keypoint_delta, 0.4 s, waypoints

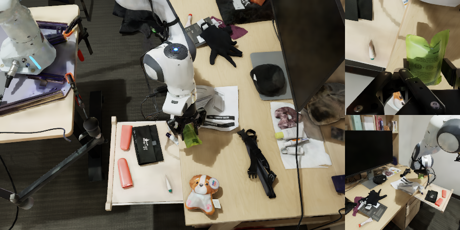R 55 976 426, 14 93 -33, 93 -1 37, 50. Camera 1071, 0 89 46, 100 1 0

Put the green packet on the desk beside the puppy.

R578533485551498510472499488
